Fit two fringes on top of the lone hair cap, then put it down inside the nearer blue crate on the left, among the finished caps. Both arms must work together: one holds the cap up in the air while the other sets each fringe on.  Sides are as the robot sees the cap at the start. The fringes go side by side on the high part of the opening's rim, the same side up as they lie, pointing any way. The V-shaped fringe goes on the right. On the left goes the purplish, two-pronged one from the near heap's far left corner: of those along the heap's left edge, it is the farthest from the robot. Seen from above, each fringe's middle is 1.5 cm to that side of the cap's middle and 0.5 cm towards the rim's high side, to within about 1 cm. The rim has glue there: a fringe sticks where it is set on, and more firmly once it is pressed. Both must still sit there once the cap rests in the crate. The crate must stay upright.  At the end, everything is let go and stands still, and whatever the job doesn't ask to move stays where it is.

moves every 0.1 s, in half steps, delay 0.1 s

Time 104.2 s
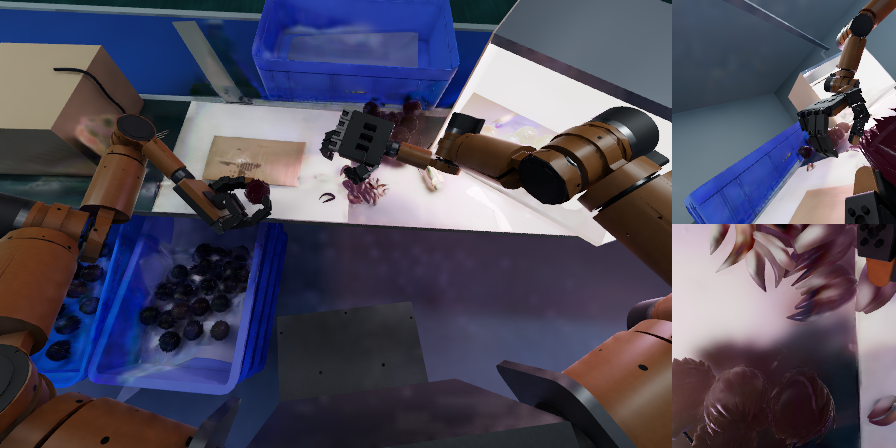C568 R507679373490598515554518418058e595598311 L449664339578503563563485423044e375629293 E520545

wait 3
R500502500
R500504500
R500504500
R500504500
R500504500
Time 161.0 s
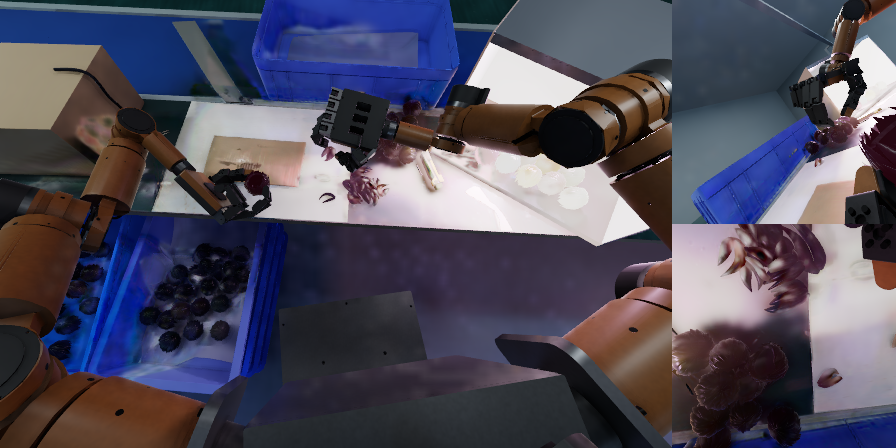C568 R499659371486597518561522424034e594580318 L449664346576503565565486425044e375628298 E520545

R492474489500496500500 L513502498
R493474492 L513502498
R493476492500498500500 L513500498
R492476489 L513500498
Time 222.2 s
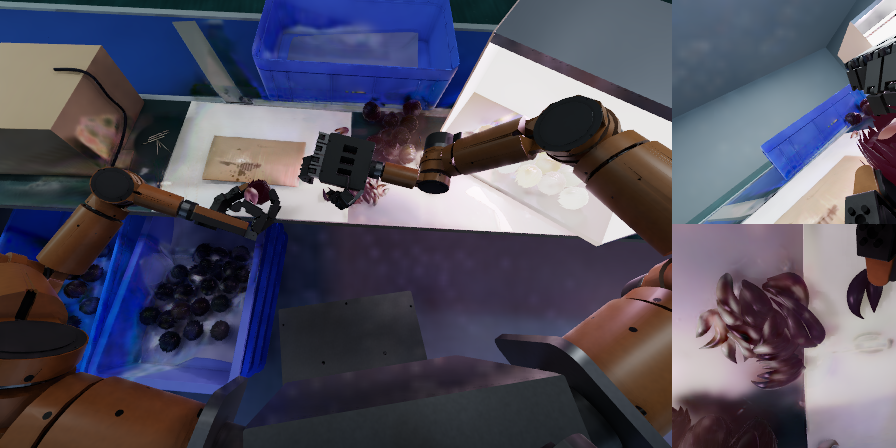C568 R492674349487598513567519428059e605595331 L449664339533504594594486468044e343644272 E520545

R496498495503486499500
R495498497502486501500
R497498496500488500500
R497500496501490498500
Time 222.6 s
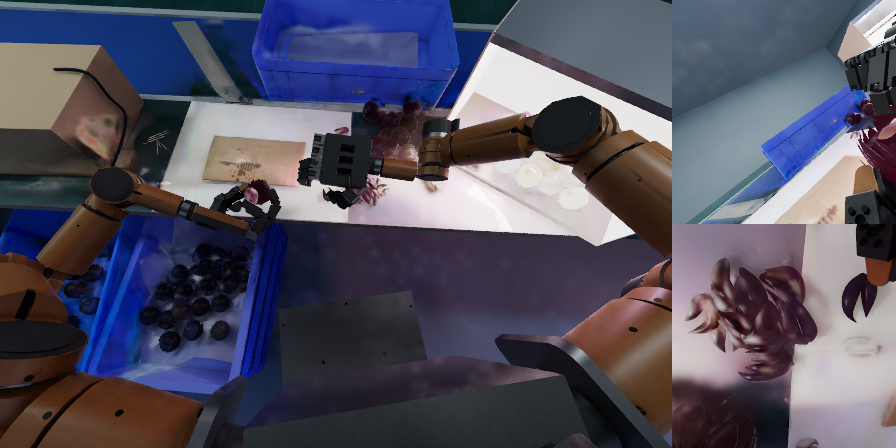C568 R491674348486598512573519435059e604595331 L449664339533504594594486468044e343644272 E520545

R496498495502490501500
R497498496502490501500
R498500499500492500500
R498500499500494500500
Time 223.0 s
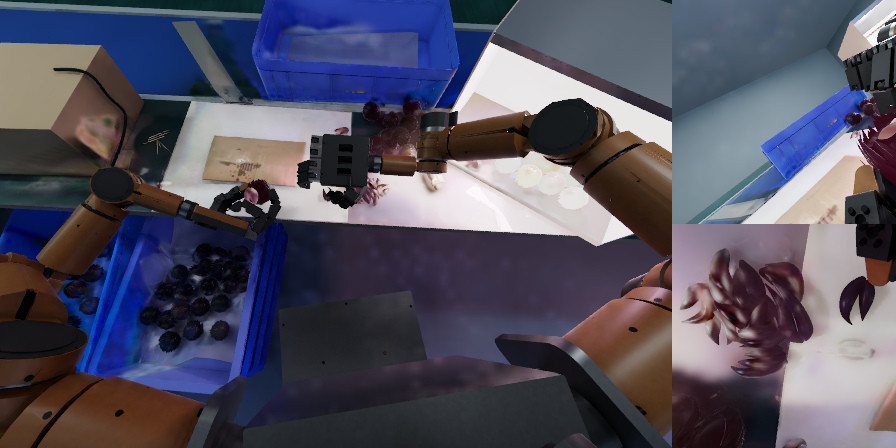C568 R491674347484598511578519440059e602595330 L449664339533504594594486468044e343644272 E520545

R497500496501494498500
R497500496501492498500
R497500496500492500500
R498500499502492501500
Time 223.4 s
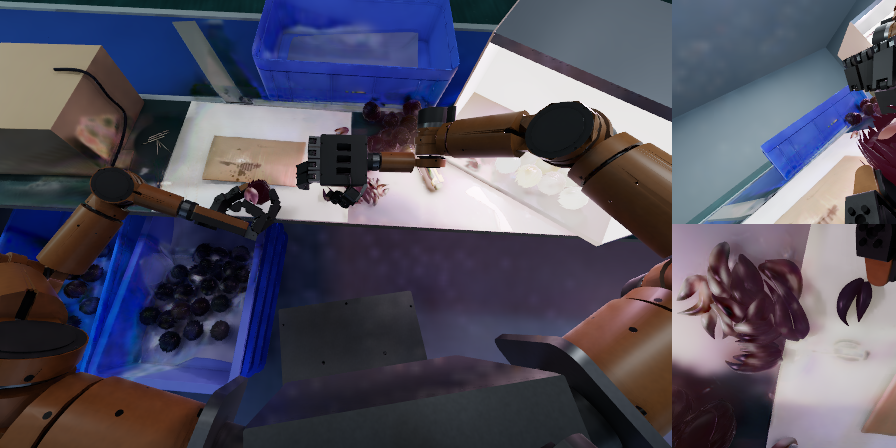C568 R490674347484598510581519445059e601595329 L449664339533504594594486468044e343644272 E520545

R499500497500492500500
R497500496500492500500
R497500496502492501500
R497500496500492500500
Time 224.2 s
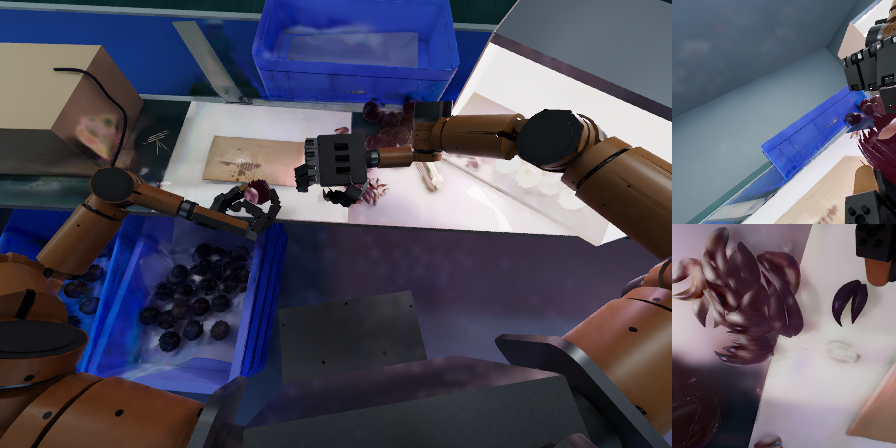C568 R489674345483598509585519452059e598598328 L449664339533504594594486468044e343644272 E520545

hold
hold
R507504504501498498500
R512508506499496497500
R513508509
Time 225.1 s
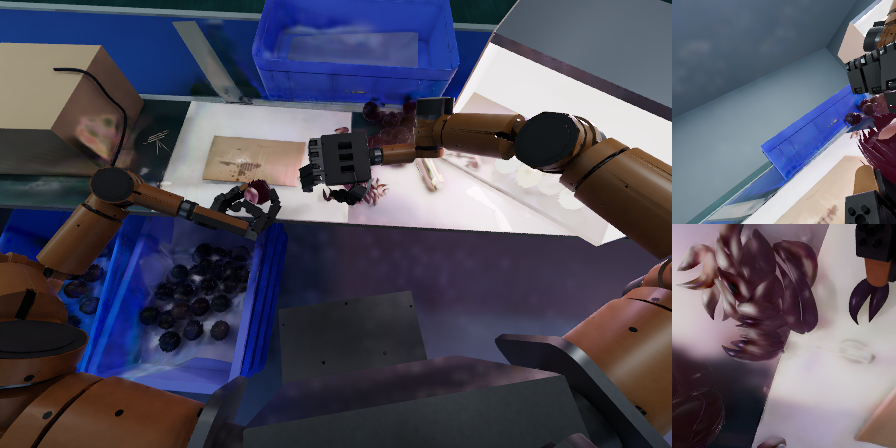C568 R493676347486599507588516455059e599599328 L449664339533504594594486468044e343644272 E520545

R504504505
R504504502
R504506502500498500500
R505508503
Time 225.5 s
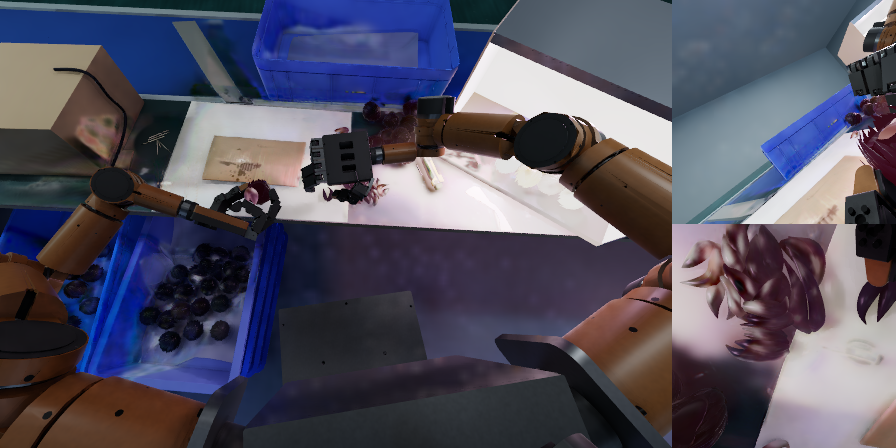C568 R494677348486599507588516456059e599600328 L449664339533504594594486468044e343644272 E520545

R504508502
R504506502
R504504502499498497500
R502504501
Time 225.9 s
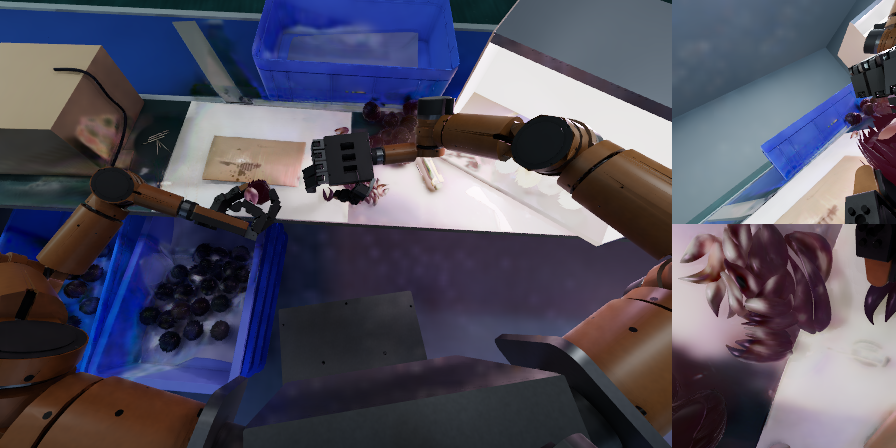C568 R495679349487599507589515456059e599602328 L449664339533504594594486468044e343644272 E520545

R499504502
R502504501
R500504500
R500504500
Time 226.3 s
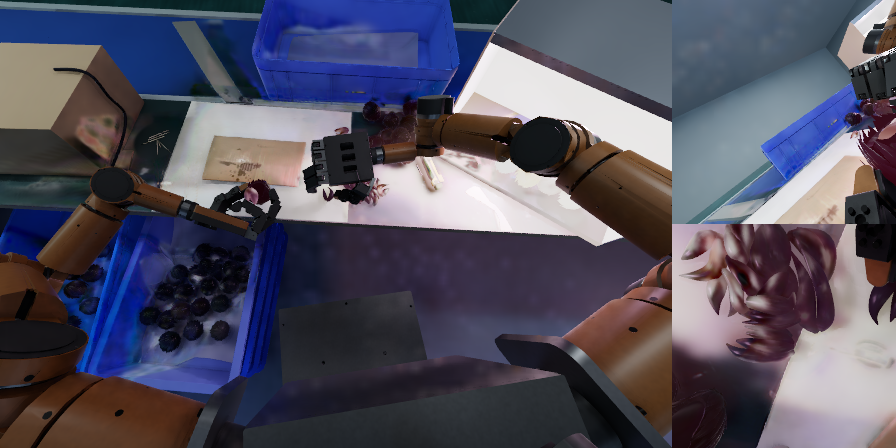C568 R495679349487599507589515456059e598602328 L449664339533504594594486468044e343644272 E520545

R500506500
R500506500
R500504500
R500504500
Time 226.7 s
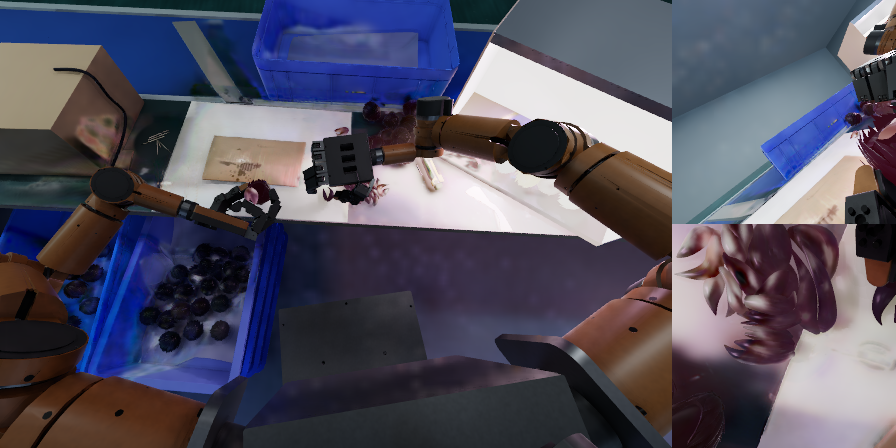C568 R495681349487599507589515456059e598604327 L449664339533504594594486468044e343644272 E520545

R500504500
R500504500
hold
hold
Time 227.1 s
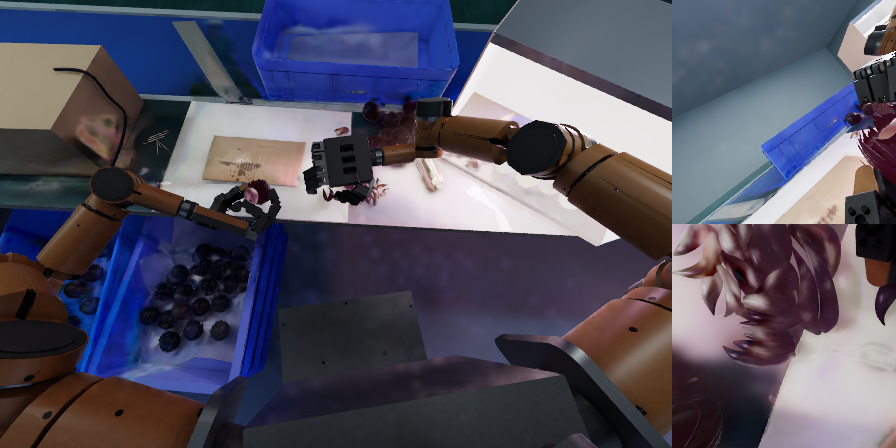C568 R495681349487599507589515456059e598604327 L449664339533504594594486468044e343644272 E520545

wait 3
R500504500
R500504500
R501504498
hold
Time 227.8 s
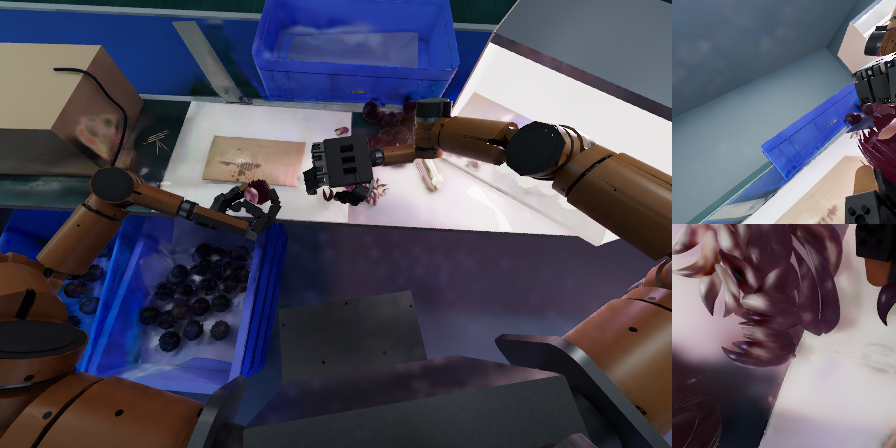C568 R495682349487599507589515456059e598605327 L449664339533504594594486468044e343644272 E520545

R500502500
R499504502
R500506500
R500504500
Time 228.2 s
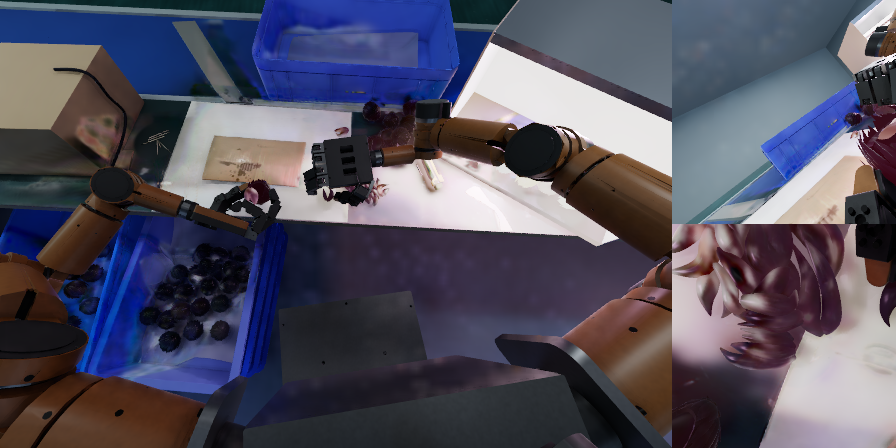C568 R495683349487599507589515456058e598606327 L449664339533504594594486468044e343644272 E520545

R500500500
hold
hold
hold
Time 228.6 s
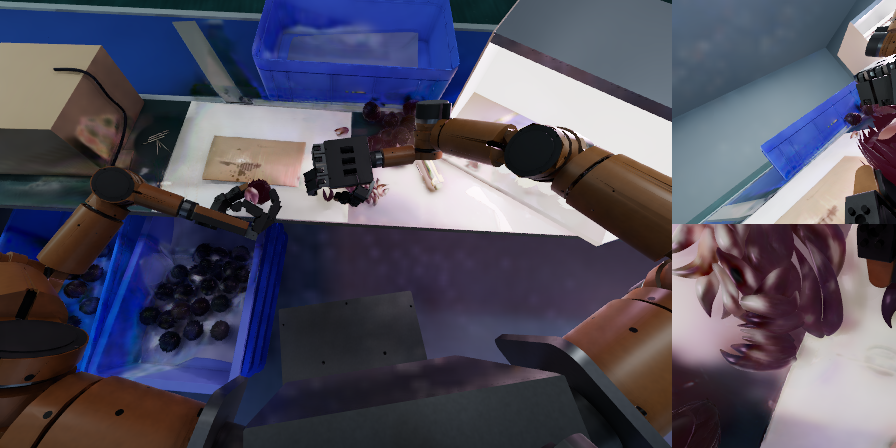C568 R495683349487599507589515456053e597606327 L449664339533504594594486468044e343644272 E520545

R499502502500500500489
R497504501500500500489
R497504501
hold
hold
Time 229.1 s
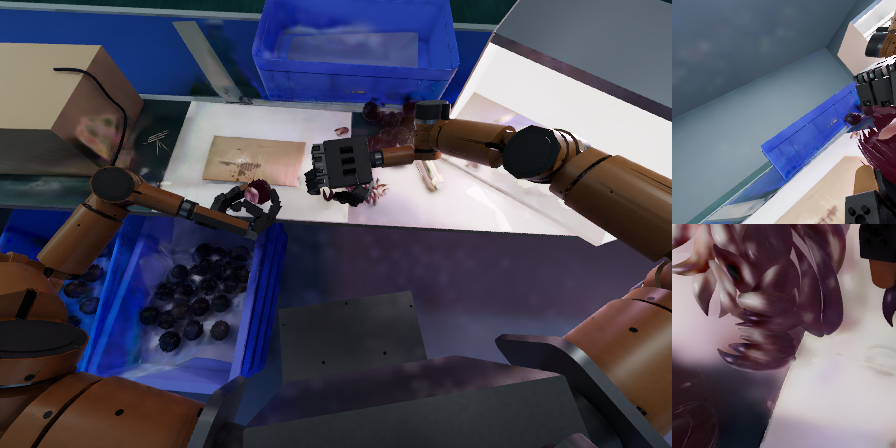C568 R495684349487599507589515456047e597607327 L449664339533504594594486468044e343644272 E520545

hold
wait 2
R500502500500500500491
R500504500500500500491
R500504500
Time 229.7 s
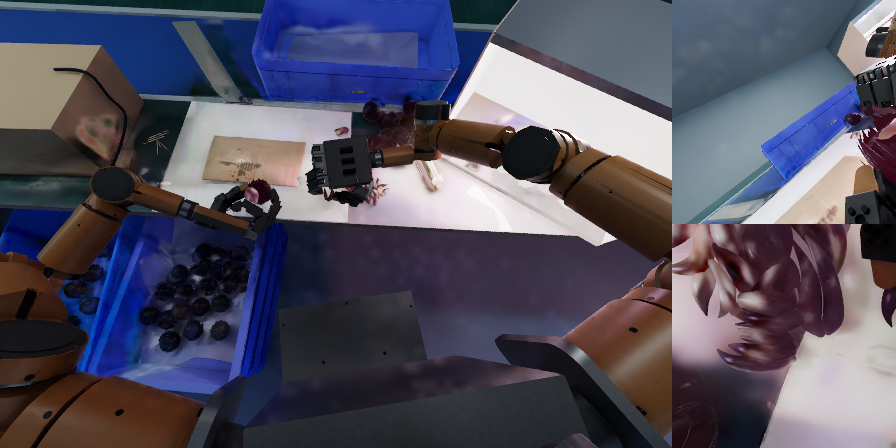C568 R495684349487599507589515456037e597607327 L449664339533504594594486468044e343644272 E520545

hold
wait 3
R500504500500500500493
R500506500500500500493
hold
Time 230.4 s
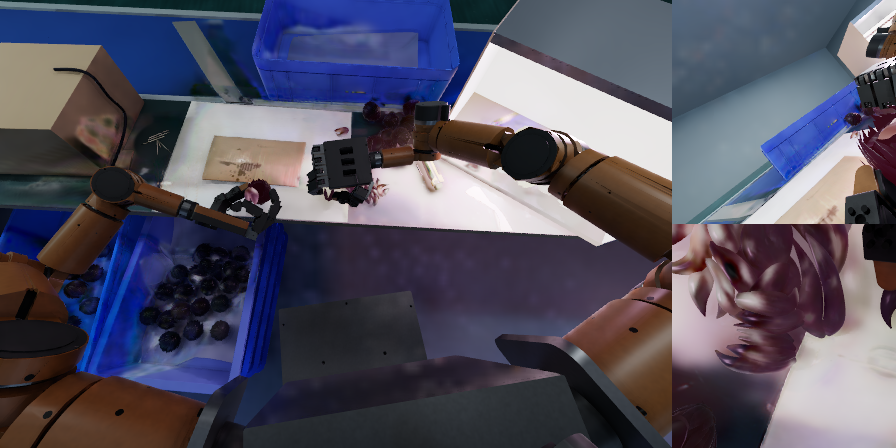C568 R495685349487599507589515456030e597608326 L449664339533504594594486468044e343644272 E520545

hold
hold
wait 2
R500502500500500500493
R500502500500500500493
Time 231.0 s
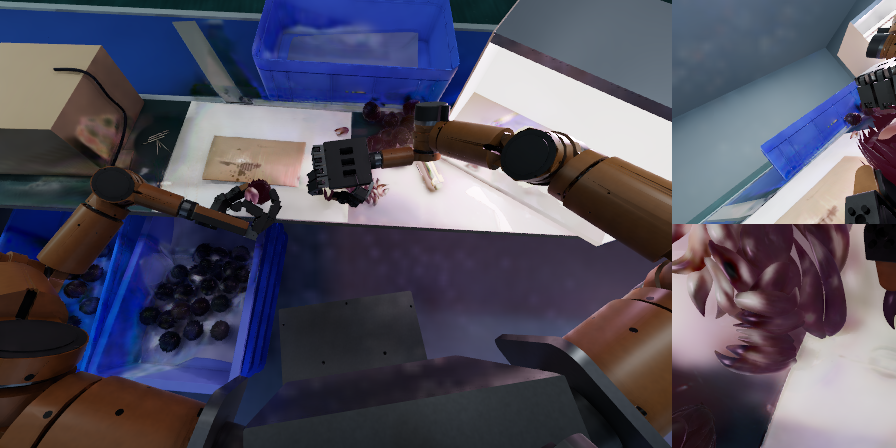C568 R495685349487599507589515456026e597608326 L449664339533504594594486468044e343644272 E520545

hold
hold
hold
hold
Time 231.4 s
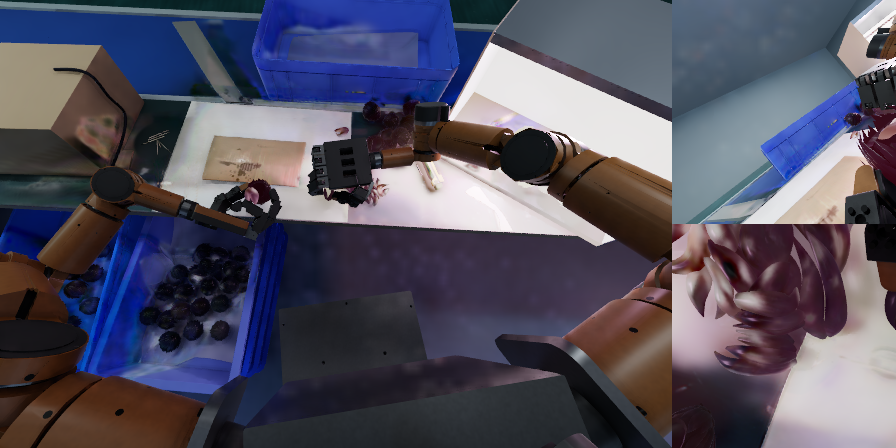C568 R495685349487599507589515456024e597608326 L449664339533504594594486468044e343644272 E520545

R500496500
R500492500
R499486502
R499482502
R500478500
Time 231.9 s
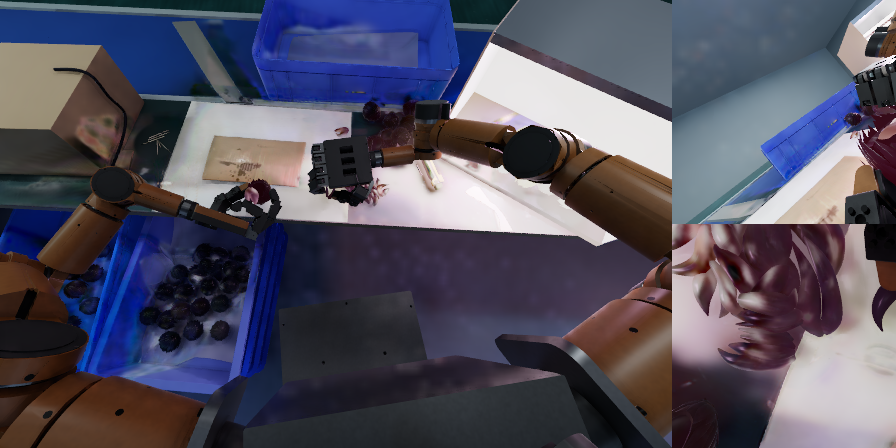C568 R495682349487599507589515456024e597606327 L449664339533504594594486468044e343644272 E520545

R500474500
R500484500
R500500500
R500500500
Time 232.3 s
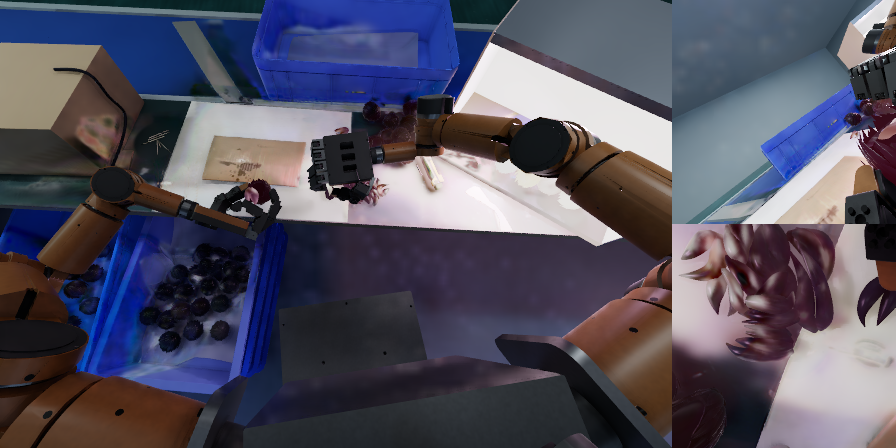C568 R495679349487599507589515456024e598602327 L449664339533504594594486468044e343644272 E520545

hold
hold
hold
hold
R500500500500500500535
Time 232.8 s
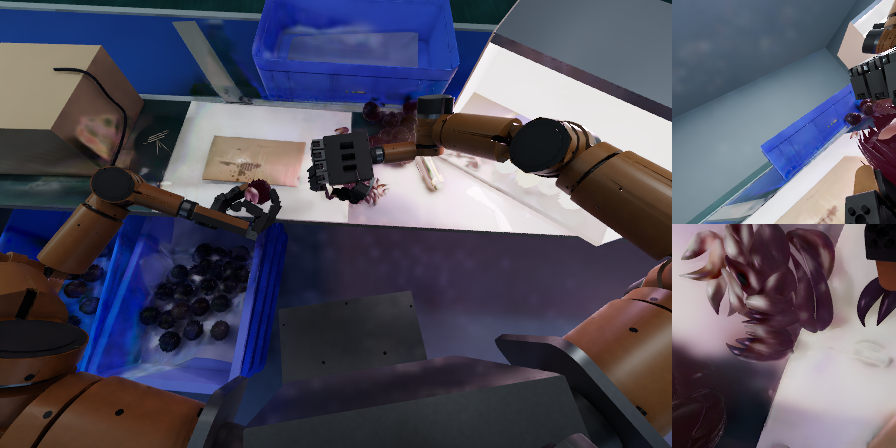C568 R495679349487599507589515456024e598602327 L449664339533504594594486468044e343644272 E520545

R500498500500500500535
R504498502502500501509
R506498505
R506498505501500503500
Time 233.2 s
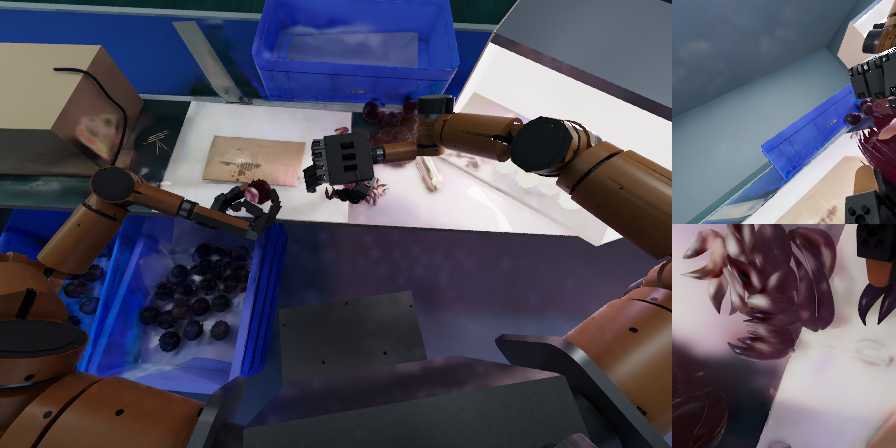C568 R496679349486599507589516456059e599602328 L449664339533504594594486468044e343644272 E520545

R505500503
R505502503
R504500505499500502500
R505500503
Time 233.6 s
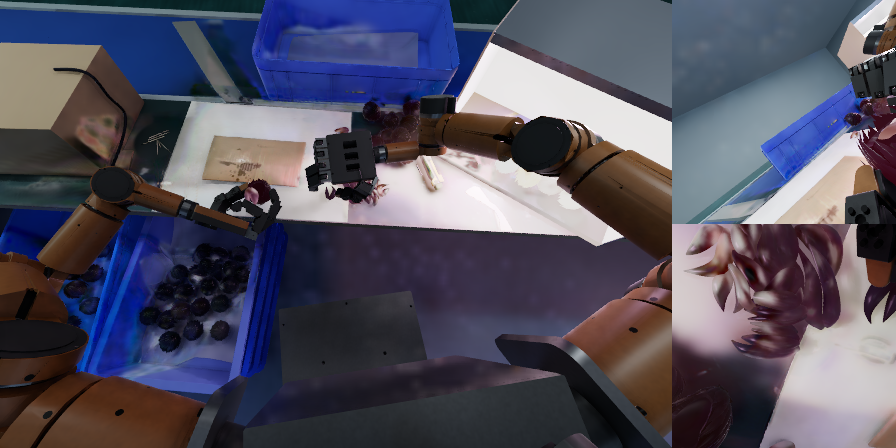C568 R497679350485598508588517457059e600603328 L449664339533504594594486468044e343644272 E520545

R504502502501502503500
R503502504
hold
R500502500
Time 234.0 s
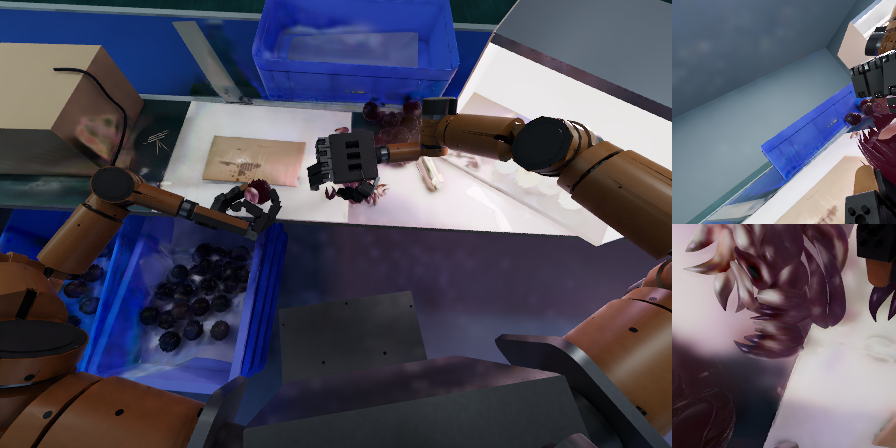C568 R497679351483598508588518456059e600603329 L449664339533504594594486468044e343644272 E520545

R500502500
R500504500
R501504498
R501504498
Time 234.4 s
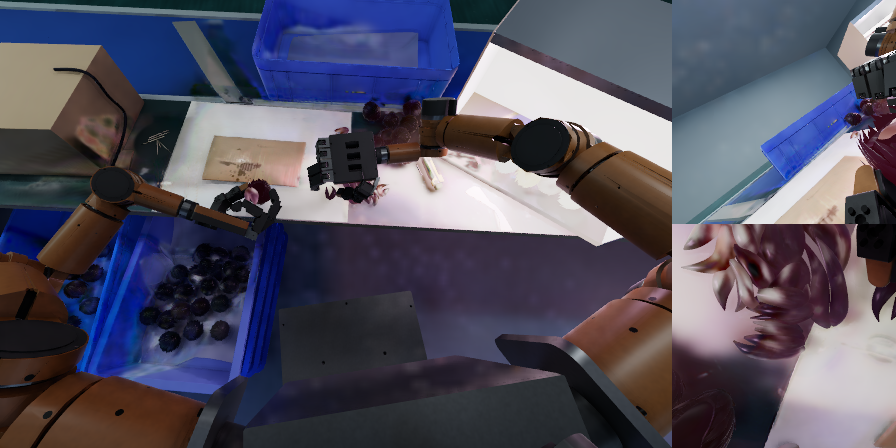C568 R498680351483598508588518456059e600604329 L449664339533504594594486468044e343644272 E520545

R500504500
R500504500
R500504500
hold
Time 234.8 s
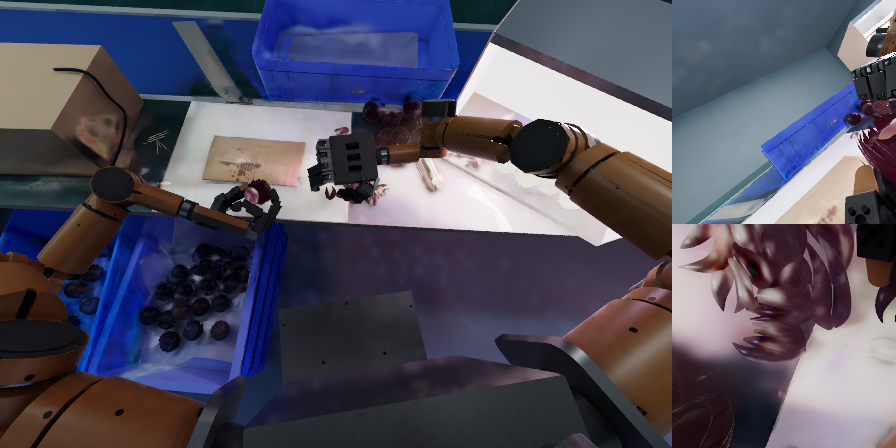C568 R498681351483598508588518456059e600605329 L449664339533504594594486468044e343644272 E520545

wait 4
R500502500
R500504500
R500504500
R500504500
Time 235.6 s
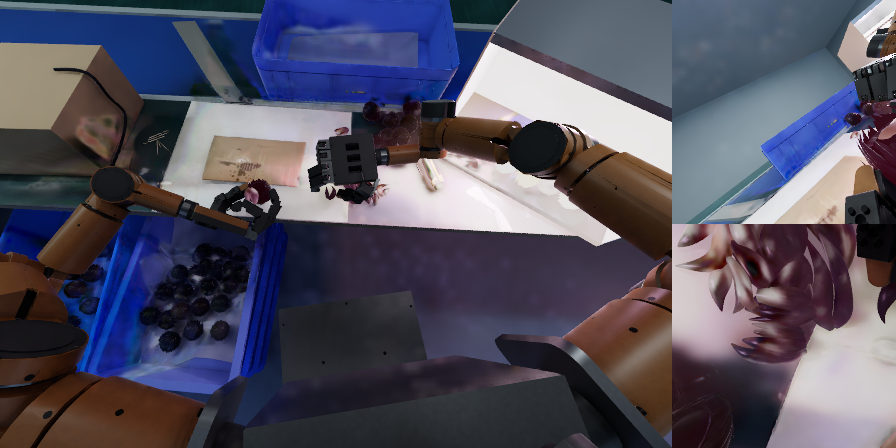C568 R498682351483598508588519456059e600606328 L449664339533504594594486468044e343644272 E520545

R500506500
R500506500
R500504500
R500504500
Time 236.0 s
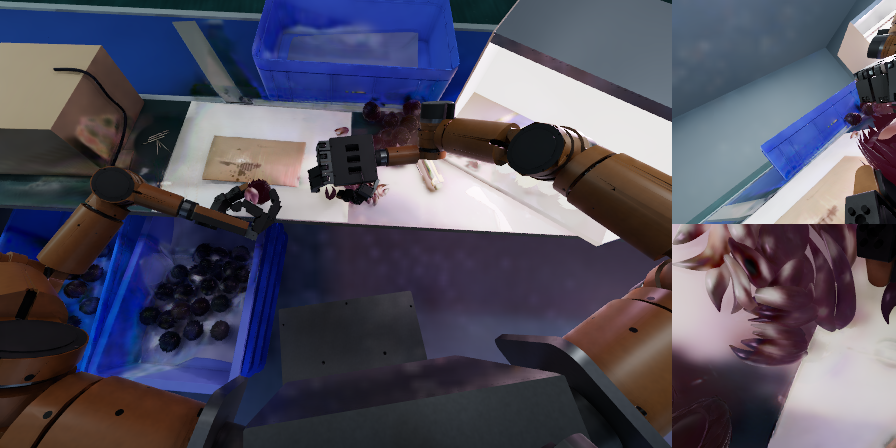C568 R498683351483598508588518456059e600607328 L449664339533504594594486468044e343644272 E520545

R500500500
R500500500
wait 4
R500502500500500500489
R497504501500500500489
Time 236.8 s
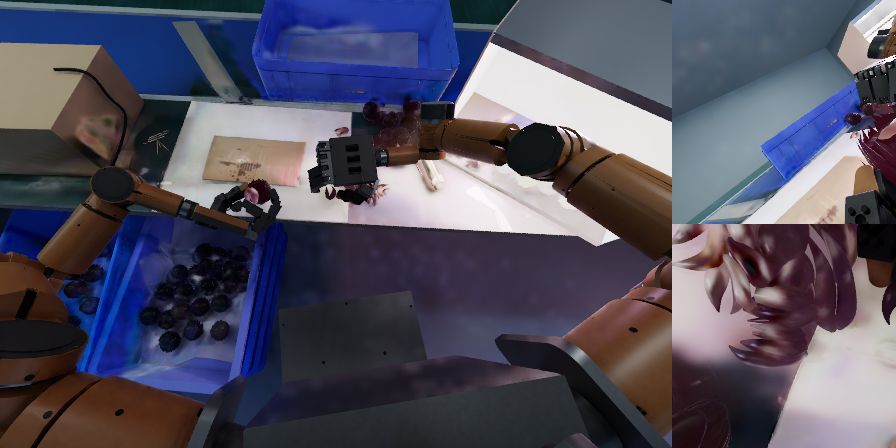C568 R498683351483598508588519456048e600607328 L449664339533504594594486468044e343644272 E520545

R497504501
hold
hold
hold
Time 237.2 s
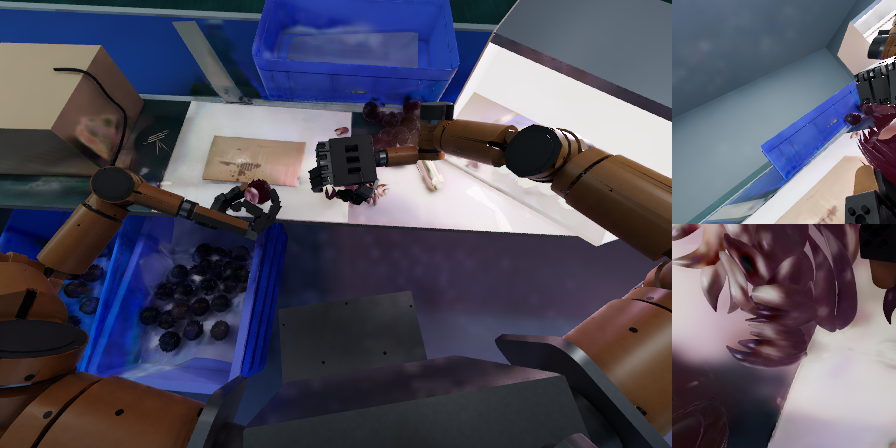C568 R497683351483598508588518456047e599608328 L449664339533504594594486468044e343644272 E520545

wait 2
R499502502500500500492
R499504502500500500492
R500506500
hold
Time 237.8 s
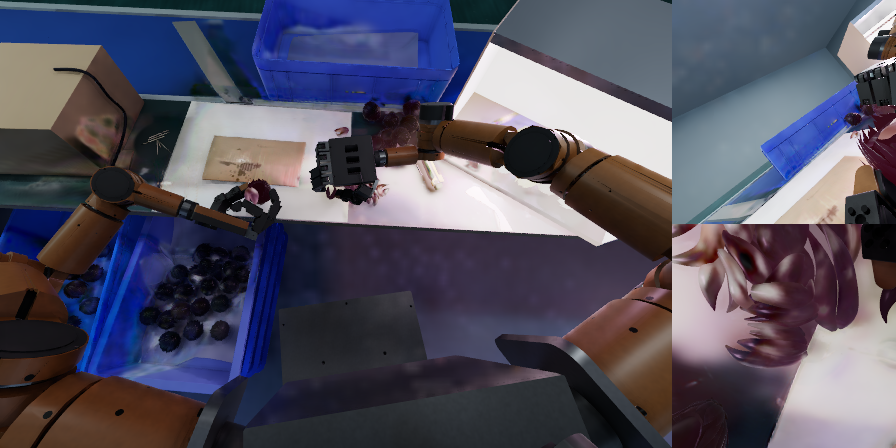C568 R497684351483598508588519456039e599608328 L449664339533504594594486468044e343644272 E520545

hold
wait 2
R500502500500500500492
R500504500500500500492
R500504500
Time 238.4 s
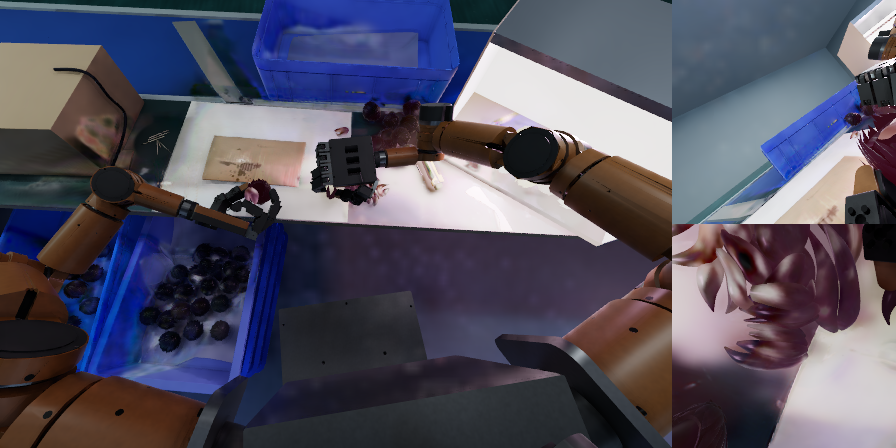C568 R497684351483598508588519456030e599609328 L449664339533504594594486468044e343644272 E520545

hold
hold
hold
hold
R500502500500500500492
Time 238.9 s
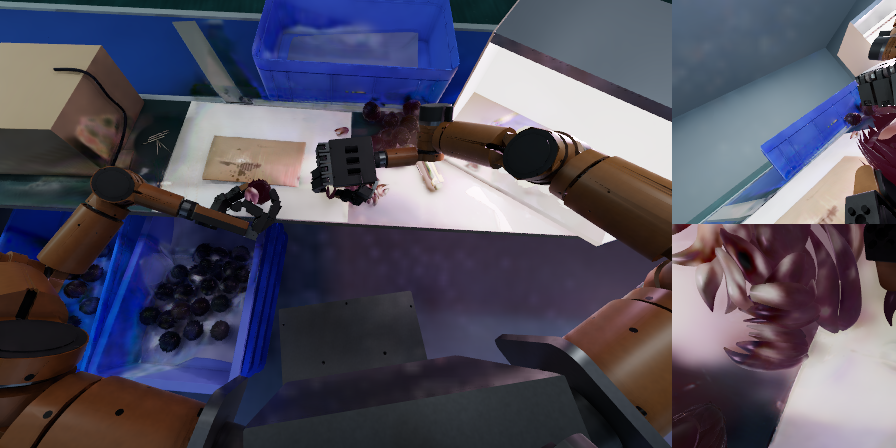C568 R497685351483598508588519456031e599609328 L449664339533504594594486468044e343644272 E520545

R500502500500500500492
hold
hold
hold
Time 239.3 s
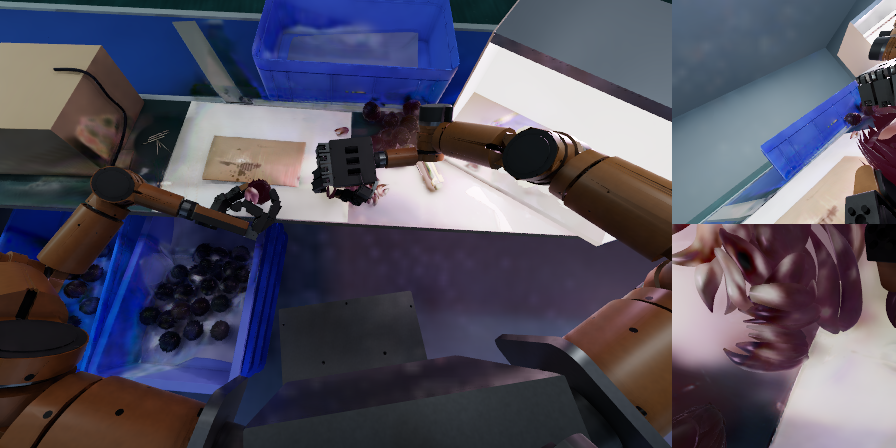C568 R497685351483598508588519456023e599609328 L449664339533504594594486468044e343644272 E520545

hold
R500496500
R500492500
R499496502
hold
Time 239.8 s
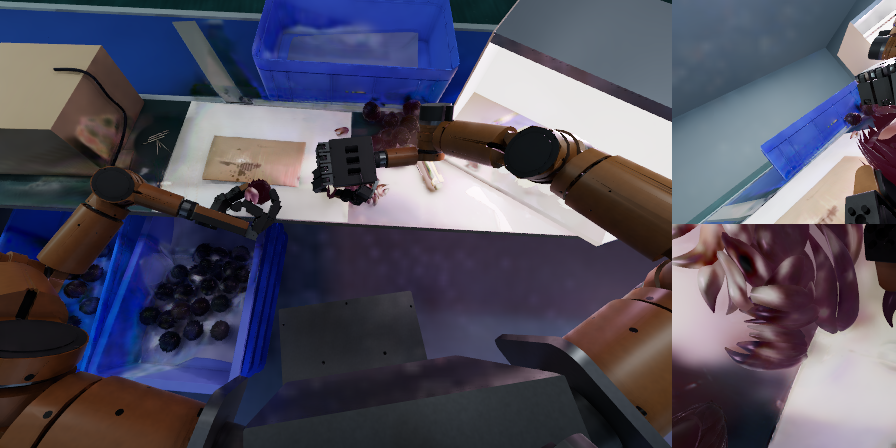C568 R497684351483598508588519456023e599608328 L449664339533504594594486468044e343644272 E520545

hold
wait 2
R498498499500512500500
R494496499500526500500
R494492495497528501500
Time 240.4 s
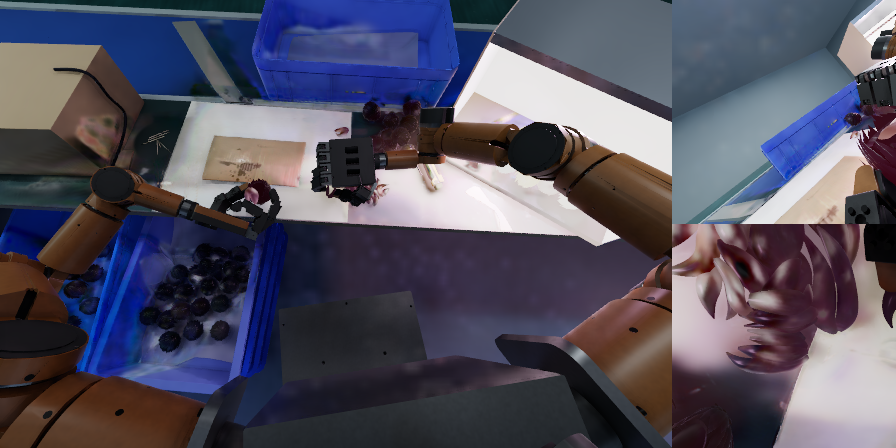C568 R496684351484598511583519447023e601605329 L449664339533504594594486468044e343644272 E520545

R494492495497528501500
R496486495498526499500
R497480494498522499500
R494476495497520501500
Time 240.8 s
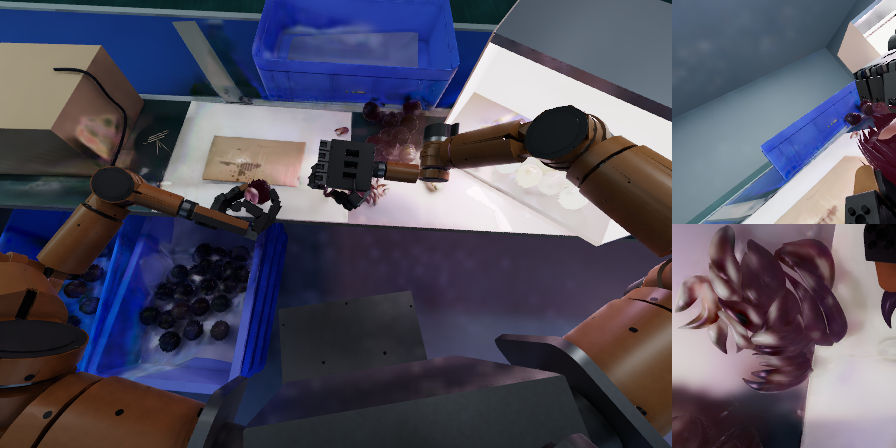C568 R495681351487598514571519432023e606599332 L449664339533504594594486468044e343644272 E520545

R494476495497518501500
R497486496497508501500
R499496497
hold
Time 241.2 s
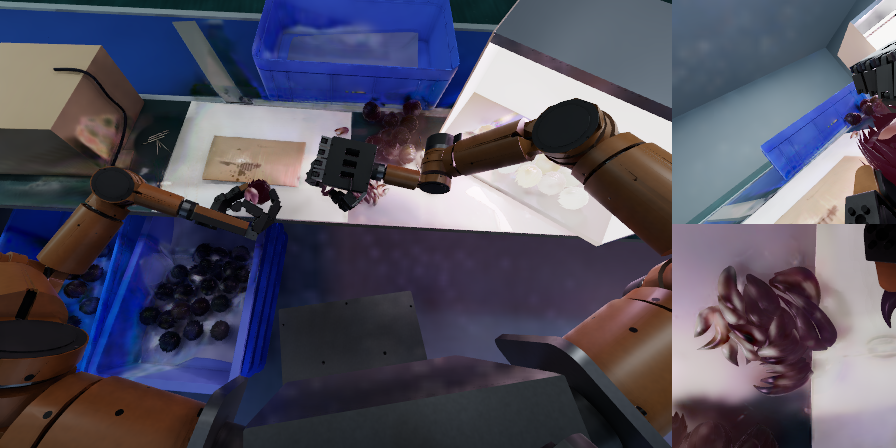C568 R494678350488598513565518426023e607597332 L449664339533504594594486468044e343644272 E520545

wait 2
R498488499
R496476498
R496472498
R496472498502498501500
